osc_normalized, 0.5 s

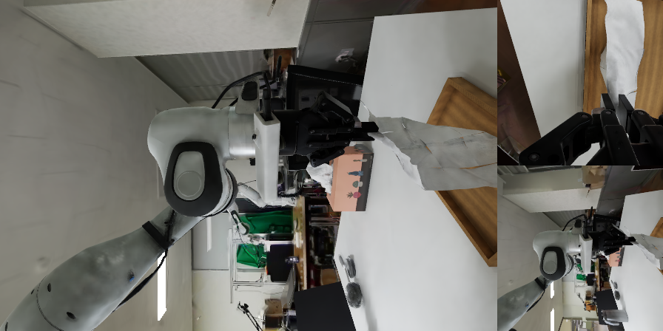R 442 -400 220, -1 1 -100, 11 99 1, 8. Camera 78 -586 382, 83 56 7, 4 6 -100

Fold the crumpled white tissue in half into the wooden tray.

[0.024, 0.224, -0.200, 0.000, 0.000, 0.000, 1.00]
